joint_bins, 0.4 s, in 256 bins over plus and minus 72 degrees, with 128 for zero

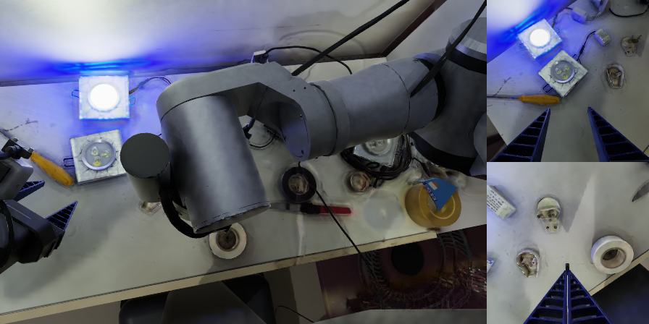R joints -63 -30 77 -117 -58 87 54, 186 -16 61, -2 0 -100, -70 -71 2, 4. L joints 19 63 -23 -143 26 45 77, 237 174 94, 48 -41 -78, -65 -76 0, 54. Camera 135 6 623, 20 -20 -96, -17 -97 17

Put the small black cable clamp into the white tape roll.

134 119 132 116 134 127 132 0 128 128 128 128 128 128 128 134
